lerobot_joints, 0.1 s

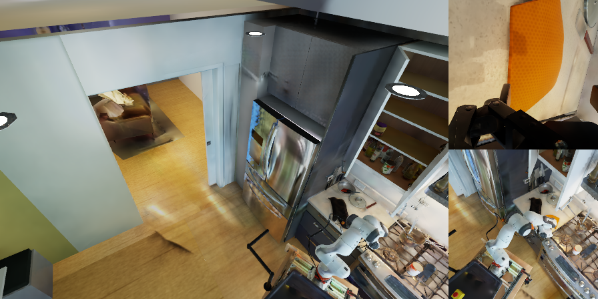R joints -14 33 -5 -115 129 151 -56, 663 -193 72, 79 9 -61, 61 5 79, 88. Camera -1034 161 2027, 58 49 -65, 65 -76 0
{"j1.pos": -13.6, "j2.pos": 32.5, "j3.pos": -5.2, "j4.pos": -114.8, "j5.pos": 129.5, "j6.pos": 151.5, "j7.pos": -55.7, "grip.pos": 100}

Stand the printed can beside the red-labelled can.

{"j1.pos": -18.9, "j2.pos": 24.1, "j3.pos": -5.0, "j4.pos": -124.1, "j5.pos": 126.6, "j6.pos": 146.7, "j7.pos": -47.3, "grip.pos": 100}
